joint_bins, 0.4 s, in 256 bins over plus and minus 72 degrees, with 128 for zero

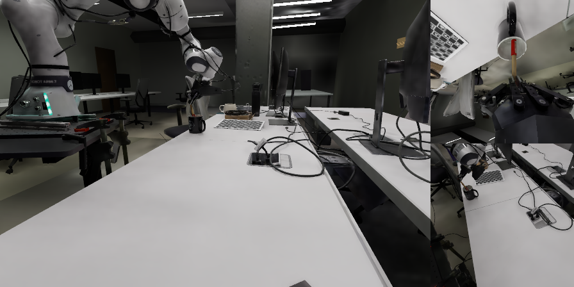R joints -5 59 44 -96 8 137 -106, 485 460 174, -40 54 -74, -82 -57 2, 10. Camera 507 -928 288, 8 96 -25, 100 -8 -1

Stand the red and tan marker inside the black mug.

129 132 126 131 127 129 127 0
